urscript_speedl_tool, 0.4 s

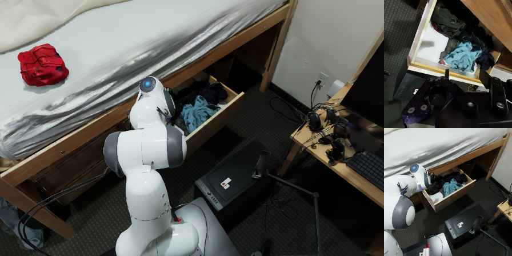R -117 1076 884, 15 90 42, 32 -45 84, 64. Camera 855, 0 82 57, 100 0 0

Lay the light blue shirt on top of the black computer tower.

speedl(in_tool([-0.073, 0.019, 0.254, -0.06, -0.13, 0.32]), a=5)
rq_move(71)
